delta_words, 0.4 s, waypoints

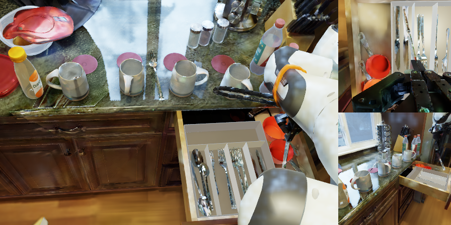R 402 755 426, 2 99 -17, -99 0 -11, 3. Camera 1091, 8 84 54, 100 -9 0

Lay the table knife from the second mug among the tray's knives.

R right 2 down 20 near 8 tipnear 1 close 3
